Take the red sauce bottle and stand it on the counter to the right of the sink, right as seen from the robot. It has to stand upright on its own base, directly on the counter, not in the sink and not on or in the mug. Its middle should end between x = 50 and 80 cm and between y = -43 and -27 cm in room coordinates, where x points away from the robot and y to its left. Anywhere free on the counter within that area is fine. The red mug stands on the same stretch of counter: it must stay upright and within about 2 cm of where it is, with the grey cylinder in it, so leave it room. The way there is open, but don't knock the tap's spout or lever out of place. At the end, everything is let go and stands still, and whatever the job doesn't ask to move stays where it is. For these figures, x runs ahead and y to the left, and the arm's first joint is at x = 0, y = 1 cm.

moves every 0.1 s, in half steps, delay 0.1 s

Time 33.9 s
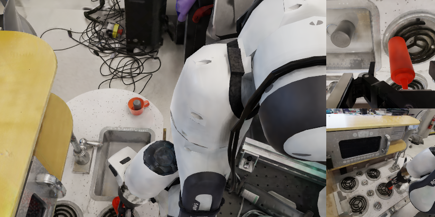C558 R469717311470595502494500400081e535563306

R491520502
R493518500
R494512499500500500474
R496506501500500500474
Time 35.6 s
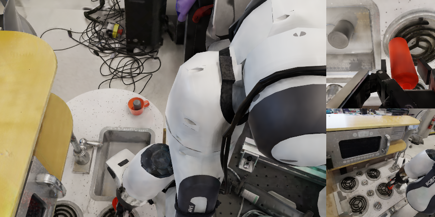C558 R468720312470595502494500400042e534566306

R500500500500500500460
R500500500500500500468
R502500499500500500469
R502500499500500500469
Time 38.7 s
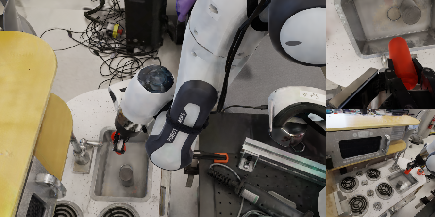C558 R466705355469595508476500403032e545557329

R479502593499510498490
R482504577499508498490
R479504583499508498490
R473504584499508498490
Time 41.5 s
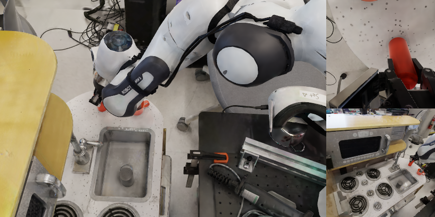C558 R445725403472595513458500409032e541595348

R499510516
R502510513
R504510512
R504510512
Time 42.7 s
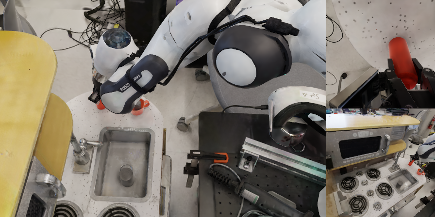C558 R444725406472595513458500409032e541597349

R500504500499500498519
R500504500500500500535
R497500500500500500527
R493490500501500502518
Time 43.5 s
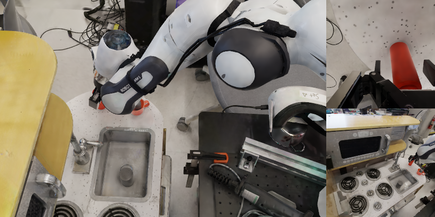C558 R445728406473595512458499409066e541599349

R497488500
R500490497
R503492498
R503494498
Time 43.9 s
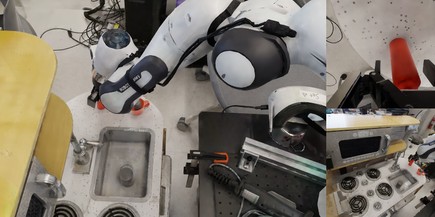C558 R444727406472595512458499409066e541599349

R508480494502500499522
R516466491502500499522
R525442487500500497519
R533420484502500499510
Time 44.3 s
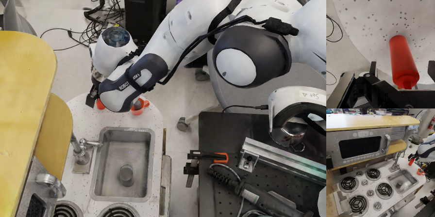C558 R444723406472595512458499409087e542595349

R539404482
R547396480
R550402481
R550410481
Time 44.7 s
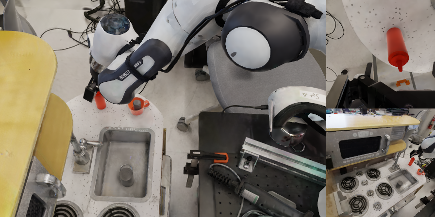C558 R445711405472595513459500409088e543584348

R543440484
R534466485
R525488489
R517500493
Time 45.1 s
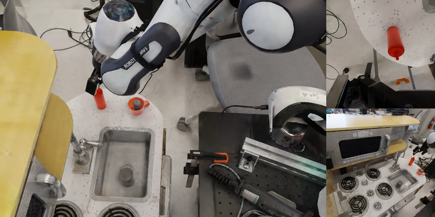C558 R449702403473595513459500409088e546574346

R512502496
R509500498
R506498501
R504496502
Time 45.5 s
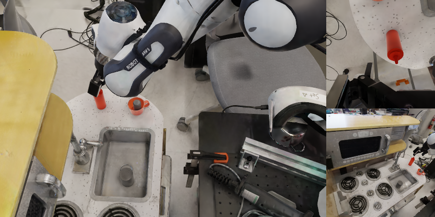C558 R451703402473595513459500409088e547573346

R501496502
hold
hold
hold
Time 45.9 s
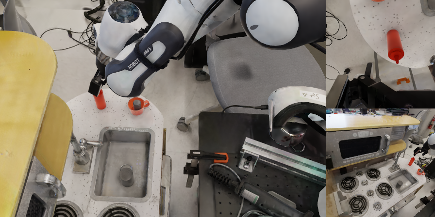C558 R451702402472595513458500409088e547572346

hold
hold
hold
hold
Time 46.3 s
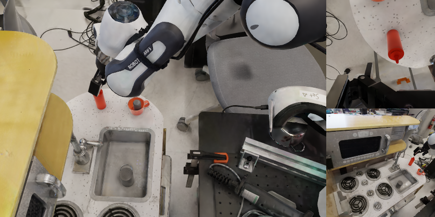C558 R451702402472595513458500409088e547572346

hold
hold
hold
hold
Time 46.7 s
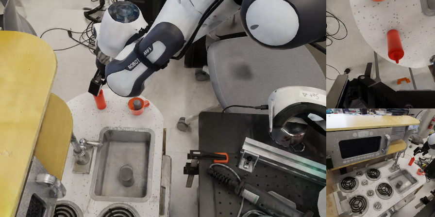C558 R451702402472595513458500409088e547572346

hold
hold
hold
hold
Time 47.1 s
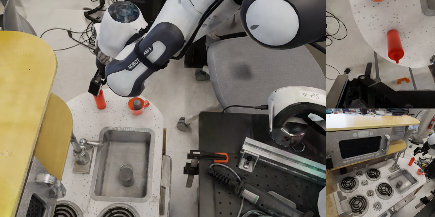C558 R451702402472595513458500409088e547572346

done
